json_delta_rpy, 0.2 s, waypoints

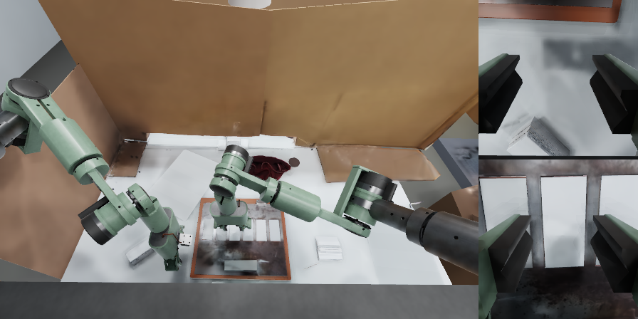R 402 17 43, 14 -5 -99, -3 -100 5, 42. L 311 178 75, 0 -1 -100, -100 -2 1, 49. Base. Head 0 52. Camera 106 -1 783, 62 0 -78, 1 -100 0

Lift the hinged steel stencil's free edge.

{"right": {"position": {"x": -4.1, "y": -6.5, "z": 25.4}, "rotation": {"roll": 7.3, "pitch": -0.4, "yaw": -2.9}, "grip": 0.47}, "left": {"position": {"x": 0.5, "y": -5.0, "z": -0.1}, "rotation": {"roll": 0.1, "pitch": -0.2, "yaw": -0.1}, "grip": 0.68}, "base": {"forward": 0.1, "left": 0.2, "turn_left": 0.3}, "head": {"pan": 0.0, "tilt": -0.1}}
